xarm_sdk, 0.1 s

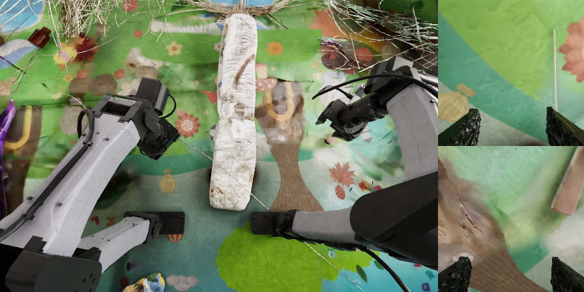R 306 -346 101, 0 1 -100, -64 -77 0, 61. L 247 164 93, -5 1 -100, 75 -66 -5, 52. Camera 145 1 635, 18 -1 -98, 0 -100 1
right.set_servo_cartesian([305.5, -346.3, 101.4, -179.7, 0.3, -39.8])
right.set_gripper_position(548)
left.set_servo_cartesian([247.2, 164.1, 93.3, -177.4, 1.5, 48.7])
left.set_gripper_position(467)

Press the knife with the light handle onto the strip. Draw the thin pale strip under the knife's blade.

right.set_servo_cartesian([307.0, -410.2, 101.3, -180.1, 0.1, -48.5])
right.set_gripper_position(594)
left.set_servo_cartesian([254.5, 106.4, 84.2, -180.1, 0.0, 53.0])
left.set_gripper_position(462)
